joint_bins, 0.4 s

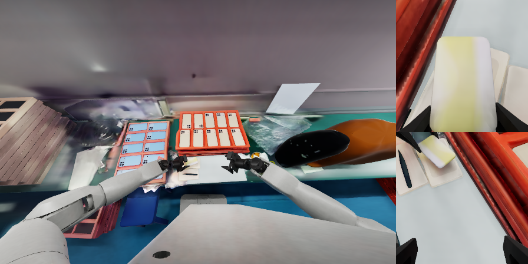R joints 7 -52 38 111 -17 -22 25, 366 -121 186, 29 66 -69, 92 -40 1, 76. L joints 19 52 -73 -86 28 -2 18, 391 143 52, 26 -70 -66, -94 -34 0, 54. Torso joints -121. Base. Head 0 60. Camera 161 58 929, 51 0 -86, 0 -100 0

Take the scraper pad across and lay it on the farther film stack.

140 126 117 135 121 124 117 218 128 124 127 137 127 123 130 122 128 128 128 128 128 128
